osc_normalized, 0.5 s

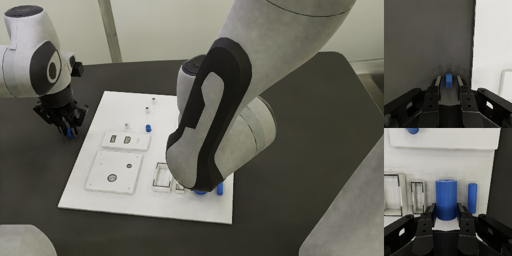R 282 -82 35, 0 0 -100, -23 -97 0, 30. L 502 222 30, 0 0 -100, -26 -96 0, 22. Camera -151 5 702, 67 -10 -74, -15 -99 0

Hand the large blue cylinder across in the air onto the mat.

[0.012, 0.001, 0.346, 0.028, 0.001, 0.007, 0.99, -0.016, -0.042, 0.298, -0.054, 0.004, 0.014, 0.49]
